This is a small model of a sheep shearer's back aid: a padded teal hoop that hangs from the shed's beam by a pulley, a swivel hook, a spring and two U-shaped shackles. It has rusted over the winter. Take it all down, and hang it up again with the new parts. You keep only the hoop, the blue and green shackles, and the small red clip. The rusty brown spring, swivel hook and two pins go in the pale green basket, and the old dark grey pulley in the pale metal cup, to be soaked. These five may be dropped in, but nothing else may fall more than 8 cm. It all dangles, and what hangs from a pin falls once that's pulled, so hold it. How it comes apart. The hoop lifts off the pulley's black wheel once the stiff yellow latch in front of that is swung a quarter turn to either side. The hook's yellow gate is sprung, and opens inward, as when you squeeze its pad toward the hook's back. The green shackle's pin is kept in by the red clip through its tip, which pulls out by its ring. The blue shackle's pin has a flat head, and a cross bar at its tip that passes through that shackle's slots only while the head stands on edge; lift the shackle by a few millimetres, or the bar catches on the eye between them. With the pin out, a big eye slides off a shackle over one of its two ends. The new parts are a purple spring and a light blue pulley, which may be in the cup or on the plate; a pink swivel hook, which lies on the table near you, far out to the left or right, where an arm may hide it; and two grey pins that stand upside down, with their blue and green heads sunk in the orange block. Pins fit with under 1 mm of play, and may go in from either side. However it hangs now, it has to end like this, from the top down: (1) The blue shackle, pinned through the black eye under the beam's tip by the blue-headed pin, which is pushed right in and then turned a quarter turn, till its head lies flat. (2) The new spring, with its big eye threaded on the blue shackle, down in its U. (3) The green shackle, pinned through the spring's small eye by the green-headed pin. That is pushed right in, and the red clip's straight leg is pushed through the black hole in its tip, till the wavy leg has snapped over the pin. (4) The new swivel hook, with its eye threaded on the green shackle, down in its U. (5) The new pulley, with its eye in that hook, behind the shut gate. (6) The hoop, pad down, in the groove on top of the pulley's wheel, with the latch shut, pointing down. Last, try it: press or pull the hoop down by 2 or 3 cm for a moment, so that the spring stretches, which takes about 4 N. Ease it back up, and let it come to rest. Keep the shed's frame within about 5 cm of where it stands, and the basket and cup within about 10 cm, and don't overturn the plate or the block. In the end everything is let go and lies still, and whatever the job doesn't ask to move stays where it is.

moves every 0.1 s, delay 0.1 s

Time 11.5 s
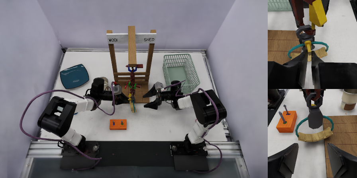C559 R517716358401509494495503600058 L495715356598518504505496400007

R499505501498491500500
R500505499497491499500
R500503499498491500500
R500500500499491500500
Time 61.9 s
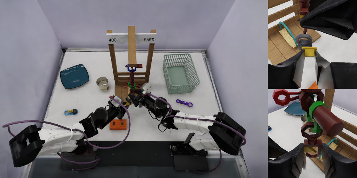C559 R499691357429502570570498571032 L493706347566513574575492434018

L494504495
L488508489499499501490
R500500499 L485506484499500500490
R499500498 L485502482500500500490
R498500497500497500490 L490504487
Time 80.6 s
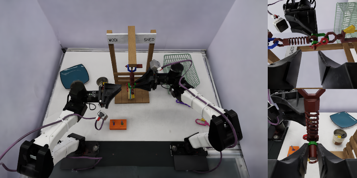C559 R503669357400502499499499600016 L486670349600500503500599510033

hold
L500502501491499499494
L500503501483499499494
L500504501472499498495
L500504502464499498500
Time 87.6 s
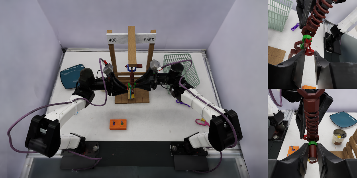C559 R503669358400502499499499600016 L495678353600500509508456410017

L500518492
L499520490
L499520490
L499519491
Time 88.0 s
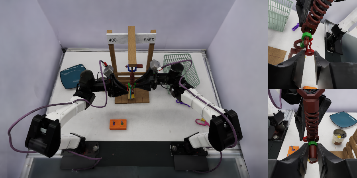C559 R503669358400502499499499600016 L495681352600500509508456410017

L499513493
L499510495
L498508495
L498507496
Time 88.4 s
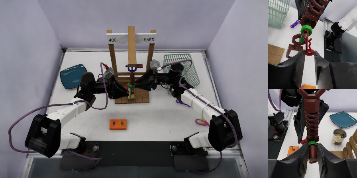C559 R503669358400502499499499600016 L495683351600501509508456411017

L498507496
L498507496
L498507496
L499506497
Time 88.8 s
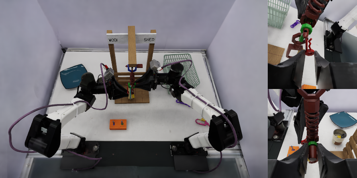C559 R503669358400502499499499600016 L495685351600501509508456411017

L499501498
hold
hold
hold
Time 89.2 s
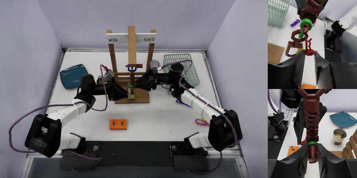C559 R503669358400502499499499600016 L495685350600500509508456410017

hold
hold
hold
hold
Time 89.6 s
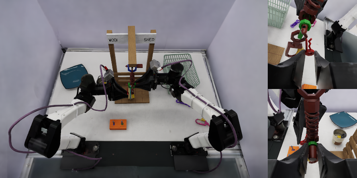C559 R503669358400502499499499600016 L495685350600500509508457410017

hold
L495505499498500501490
L490509499498500502490
L484520503498497506490
L480528507498494510490
L476539510499492516490
L475548512500490522490
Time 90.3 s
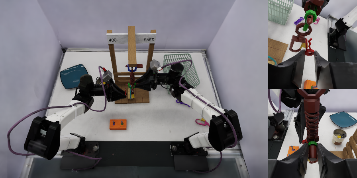C559 R503669358400502499499499600016 L490689352599506514515459410017

L474557514503490529490
L473560517507491535490
L470558516511496540490
L467558515513500544490
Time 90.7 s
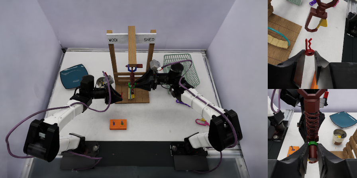C559 R503669358400502499499499600016 L483705356592531525534472410017

L462558509513506548490
L460556502512512549490
L458548496511518549490
L456542494510523548490
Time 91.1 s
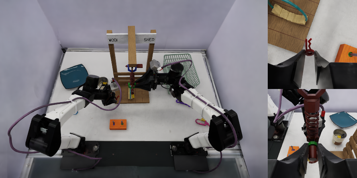C559 R503669358400502499499499600016 L473721358572564526534500406017

L457535492507527546490
L458530492505530545490
L462524491503534542490
L465519491501536540490
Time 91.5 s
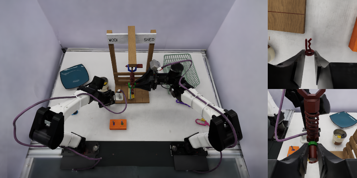C559 R503669358400502499499499600016 L462731357545588517504517401017

L471515492499536536490
L475512493497536534490
L480511494496532529490
L483510494495528525490
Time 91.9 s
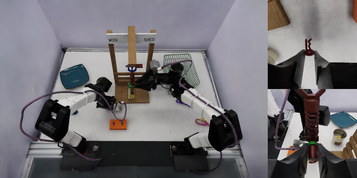C559 R503669358400502499499499600016 L456736355519598507466513407017

L486510495495522519490
L489509496495517515490
L493508497496511510490
L495507496496506507490
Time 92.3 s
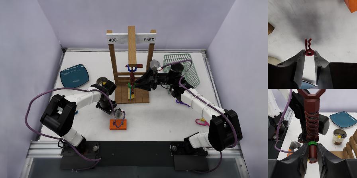C559 R503669358400502499499499600016 L453739355505600503448505415017

L496506495496503505490
L497506495495501504490
L497505494495501503490
L498505494496500502490
